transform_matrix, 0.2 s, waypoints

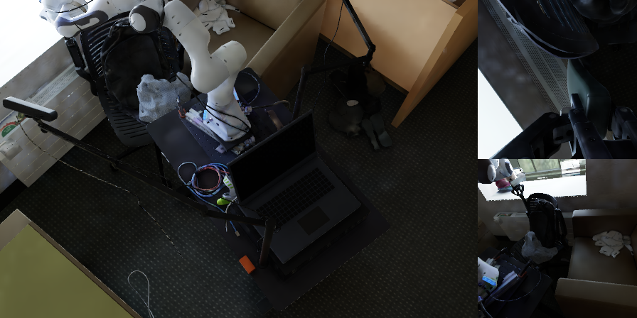R 690 391 105, 11 1 -99, -97 20 -11, 24. Camera -975 583 1856, 37 -26 -90, -56 -83 1
matrix: -0.195 -0.974 0.112 0.690 -0.980 0.198 0.012 0.391 -0.034 -0.107 -0.994 0.105; gripper: 0.024

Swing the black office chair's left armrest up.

matrix: -0.207 -0.972 0.110 0.689 -0.978 0.209 0.010 0.391 -0.032 -0.105 -0.994 0.101; gripper: 0.000
